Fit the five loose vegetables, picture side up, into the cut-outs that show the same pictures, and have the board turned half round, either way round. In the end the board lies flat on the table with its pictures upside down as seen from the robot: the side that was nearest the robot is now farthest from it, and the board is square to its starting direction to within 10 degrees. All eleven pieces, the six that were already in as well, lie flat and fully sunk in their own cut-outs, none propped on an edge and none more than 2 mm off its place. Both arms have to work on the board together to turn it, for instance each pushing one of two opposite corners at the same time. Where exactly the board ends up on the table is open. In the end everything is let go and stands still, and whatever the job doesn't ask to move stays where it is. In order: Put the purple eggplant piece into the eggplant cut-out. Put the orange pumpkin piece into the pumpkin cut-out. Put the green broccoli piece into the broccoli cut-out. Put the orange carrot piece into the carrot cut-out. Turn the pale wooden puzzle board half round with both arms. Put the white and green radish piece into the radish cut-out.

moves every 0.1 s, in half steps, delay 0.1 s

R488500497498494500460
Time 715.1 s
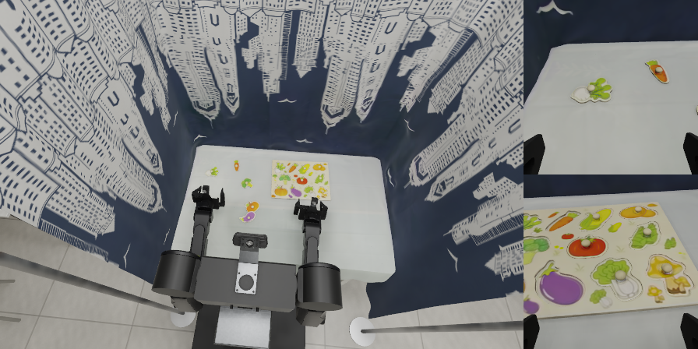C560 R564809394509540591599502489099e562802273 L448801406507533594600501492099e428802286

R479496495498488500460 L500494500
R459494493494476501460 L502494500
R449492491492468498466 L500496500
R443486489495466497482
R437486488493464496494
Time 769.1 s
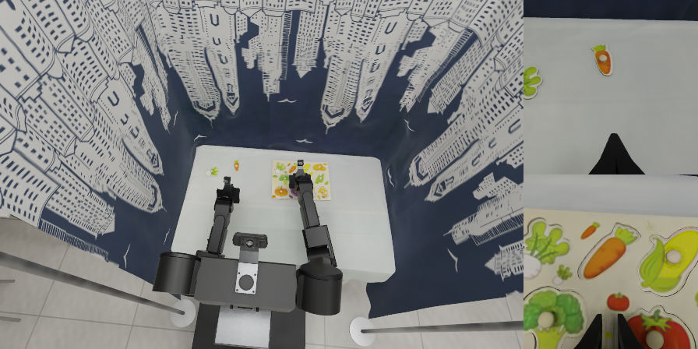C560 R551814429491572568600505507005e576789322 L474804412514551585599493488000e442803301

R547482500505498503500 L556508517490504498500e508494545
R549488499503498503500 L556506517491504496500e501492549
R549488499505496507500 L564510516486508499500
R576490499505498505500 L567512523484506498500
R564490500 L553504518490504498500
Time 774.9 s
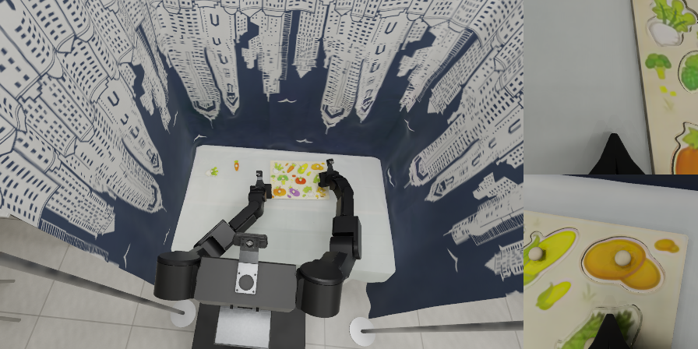C560 R581819436467567567594517529000e596774327 L510821418520572566598480493000e446792336

R470510504498492502500 L487508468498496498500
R470510504498492502500 L491508465498496498500
R471510502498492502500 L487508466498496498500
R471510502498492502500 L485508468497496497500
R471510502498492502500 L483508467497496497500
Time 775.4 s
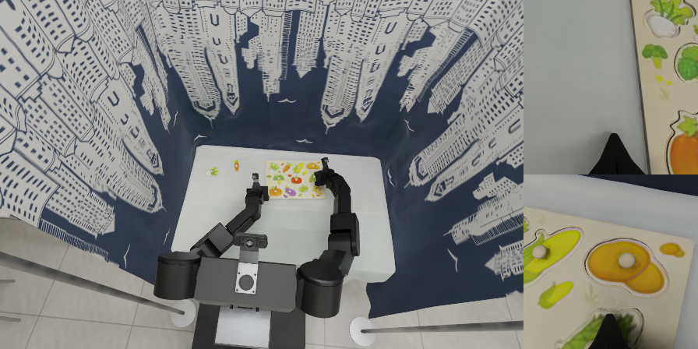C560 R575819437463567565592517536000e594773330 L506821414517572567598479497000e443794333

R469510503498492500500 L483508467498496500500
R471510502498492500500 L483508467498494500500
R469510501498492502500 L485508468498494498500
R469512499496492501500 L485506466e482508480
R469512499496492501500 L485506466498496498500e480508479
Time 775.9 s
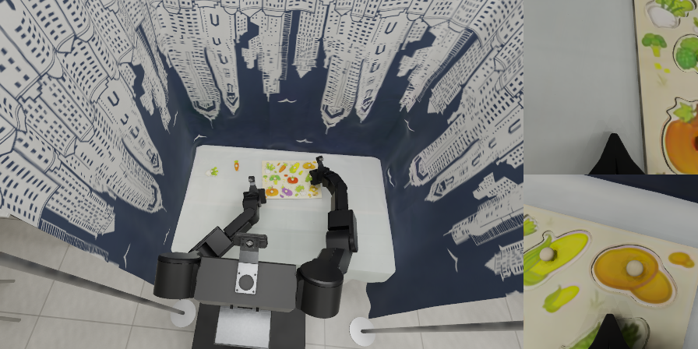C560 R568819439458566562589517542000e592772333 L502821411514572568598479502000e441795330

R469512499498492502500 L485506468498496498500
R474512498498492500500 L494506464497496495500
R476512499496492499500 L494506464497496495500
R474510498496492499500 L489504467
R471510500498492502500 L485504466498496498500
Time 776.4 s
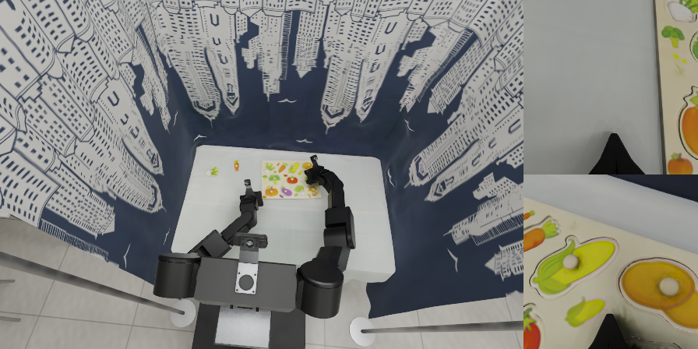C560 R562819439454567559586517548000e590771336 L498821407511572568597478507000e438796327

R472510498498492502500 L483504465498494498500
R476510497498494500500 L488504464498494498500
R474510496498494500500 L489504465
R470510495498492500500 L489504465498496498500
R466508496498490502500 L487504466498494498500
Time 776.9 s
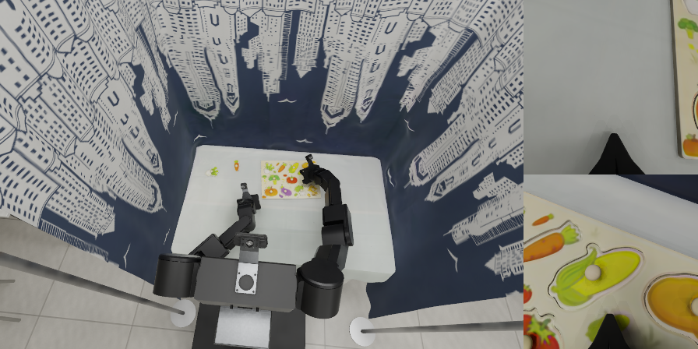C560 R556819440450567556583517554000e588771339 L493821403508572569597478512000e436798323

R470510495498492502500 L489504465498496498500
R476510497496494499500 L489502465498496498500
R475510494496492499500 L488502464498496498500
R470508495498492500500 L491502465499496496500
R472508496498492500500 L491502465499496496500
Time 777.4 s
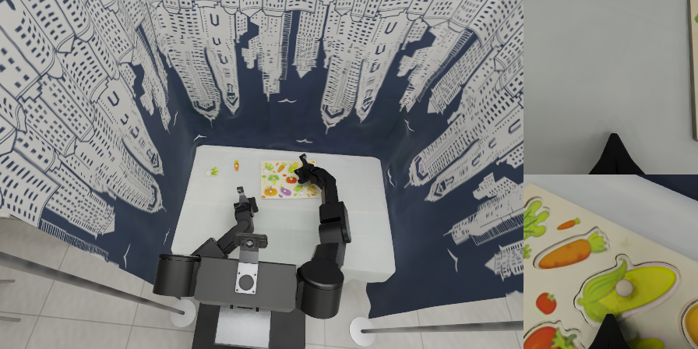C560 R548819439446567552579517560000e586770341 L490821398505572569596477517000e435799319

R475510494498492500500 L490502463498494498500
R475510494498492500500 L488502464498494498500
R475510492498492502500 L491502467
R479510491496494501500 L493502470498498498500
R485510493496496499500 L492500474498496498500
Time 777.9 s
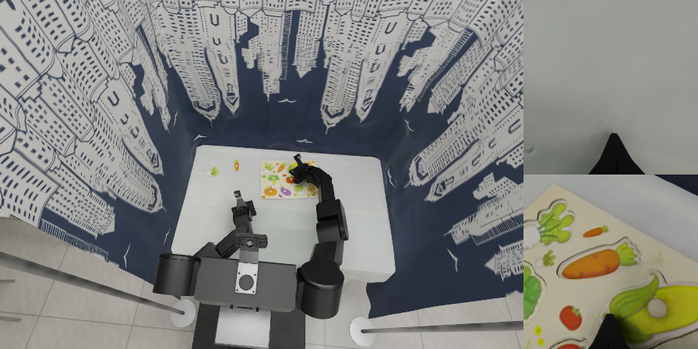C560 R542819439443567548574517565000e584769344 L487821394502572570595477521000e434800315

R503498503500498502500 L494494474500498498500
R519488515 L491484477
R524474514503504505500 L494470480506500499500
R517462508508506508500 L499458485512498501500e501504486
R506450499511504513500 L510448484513498499500
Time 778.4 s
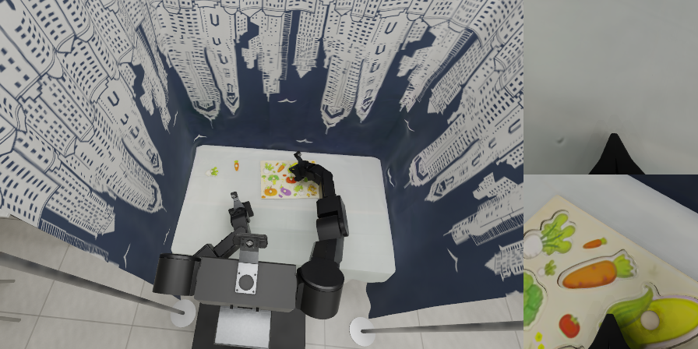C560 R542815441441565548573517567000e584766346 L483817392498569572595478524000e432800314

R512454492510504512500 L512446482513498497500
R514476491506504508500 L518464486509502496500
R512496490 L515482489503502495500
R510510490 L510494490
R510514490 L511494488
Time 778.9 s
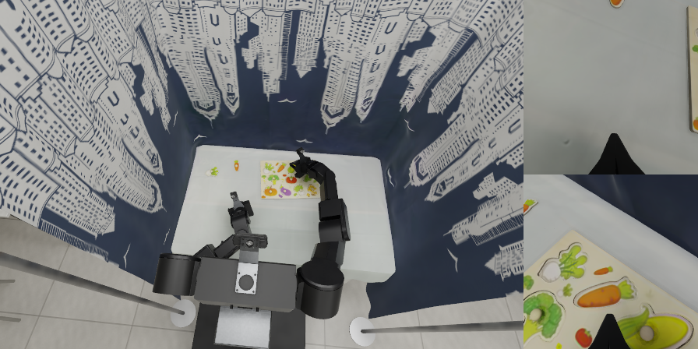C560 R542806442438558553572516567000e586768343 L483810392496564577595478524000e432800314

R512512490 L510494490
R512514490 L510494490
R510510492 L510496490
R507504497 L508500490
L506502493
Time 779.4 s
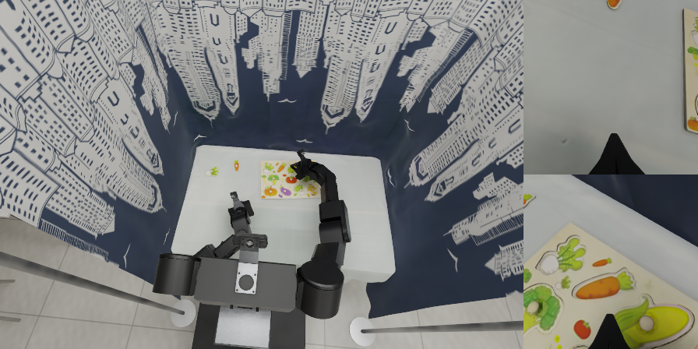C560 R543808441438559553573517566000e586769341 L484809391497563577594477523000e432800314

L503502497
hold
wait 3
R511484498502504502500 L498500516500502502532
R519470496505508503500 L494500534497502503532
R543476489504516499500 L486500560496500507525
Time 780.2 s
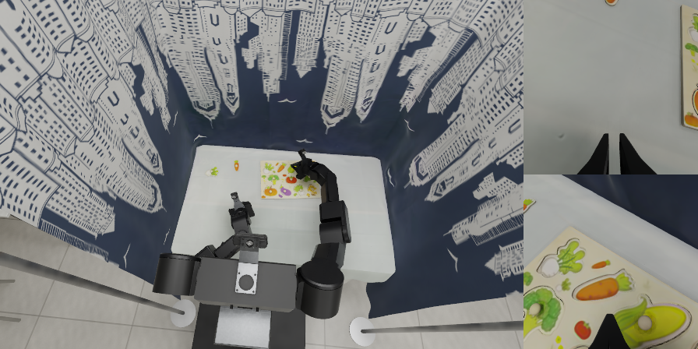C560 R544806441439557554574518565000e587770340 L485809391498564577595476522017e433800315

R559490485497522497500 L483494586500500510505
R553496483497518497500 L475496585500498510500
R553494485497518495500 L474502580498498510500
R554494486497520495500 L475504583496500509500
R557494484497522497500 L469500591497498512500
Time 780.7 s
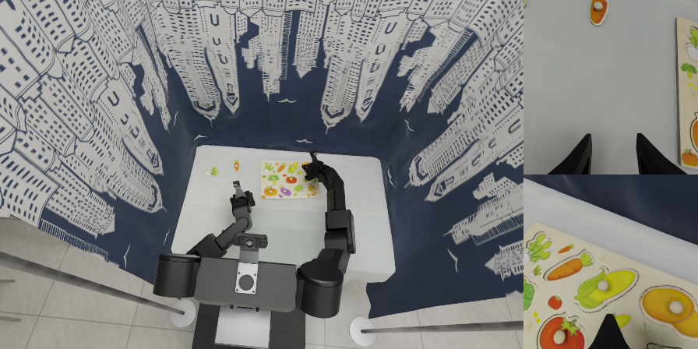C560 R559805438451561563585518549000e592774332 L485808404499566575596480519031e433797325

R561498483495522497500 L466496595497496512500e503472558
R559496485495522497500 L465502591497496514500e504472554
R558494487495522497500 L466504589495496511500
R550496487497518497500 L479502585496500509500
R544498487497514497500 L475496591498498510500
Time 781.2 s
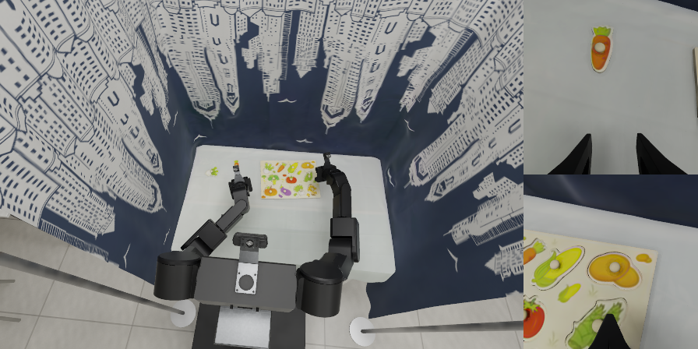C560 R575804435466566567594518529000e595777325 L481809423494567574598489518031e434791337

R540500488497514497500 L476496587496496509500
R525508489498508498500 L476498587494496507500
R508516490 L477498583496498507500
R502522490 L475498576496496507500
R504520493 L479500557495496505500
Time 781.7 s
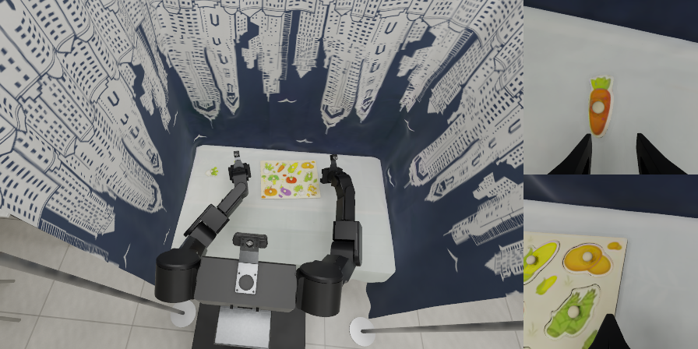C560 R581805433472567569596518522000e597777321 L478808441491568572599496516031e437783348

R503514495 L480506543497496503500
R503510497 L481512537499498504500
R501510496 L481516531
R501510496 L481508529
R501510496 L486500526
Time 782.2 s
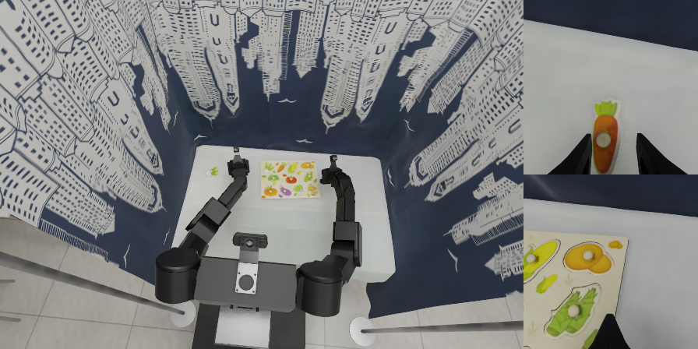C560 R581806432471566569596518522000e597778321 L476812448489569571599500516031e439779353

R501510496 L488500518
R501508496 L487502511
R500504498 L488506508
L485512505
L485514503
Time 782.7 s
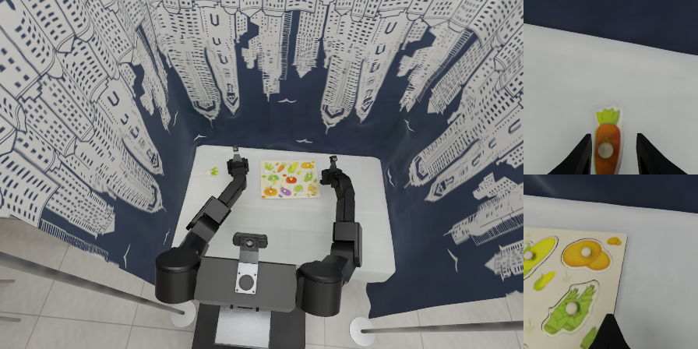C560 R581806432472567569596518522000e597778321 L475812450489568572599500516031e439779354

L485512503
L485512501
L487512501
L485512501
L485510501
L487512501
L487508501
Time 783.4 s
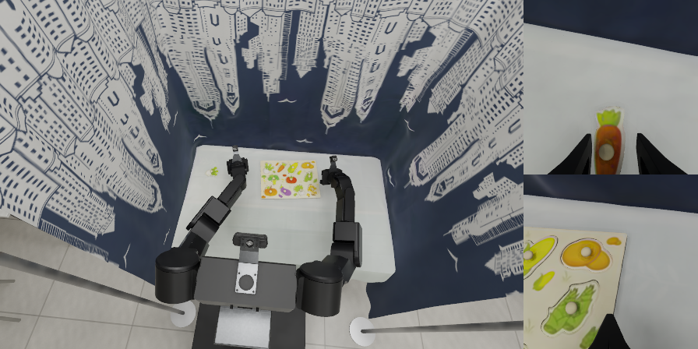C560 R582807432472567569596517522000e597778321 L475813450489568572599499516031e439779354

L491504502
L493500503
L495500503
L498498502
hold
